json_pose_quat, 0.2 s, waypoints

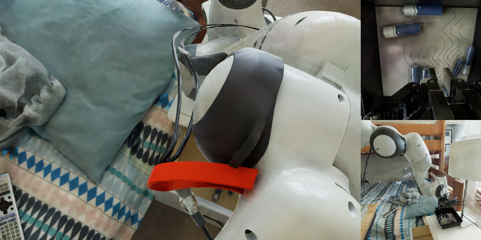R 672 109 195, 14 2 -99, -99 9 -14, 16. Camera 135 13 1123, 38 15 -91, 36 -93 0
{"arm": {"position": [0.672, 0.109, 0.195], "rotation": [0.059, -0.671, 0.738, -0.043], "gripper": 0.016}}

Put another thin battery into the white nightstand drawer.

{"arm": {"position": [0.679, 0.110, 0.185], "rotation": [0.063, -0.673, 0.735, -0.046]}}
